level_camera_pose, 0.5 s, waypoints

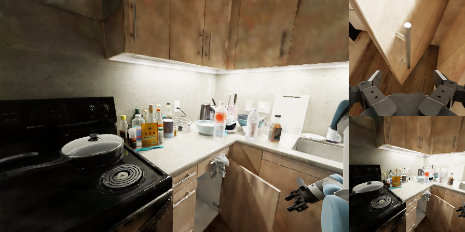R 687 671 709, -53 78 33, 53 1 85, 85. Camera 409, 0 20 98, 100 -2 0
R672668427447578533553501585085

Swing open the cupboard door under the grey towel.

done
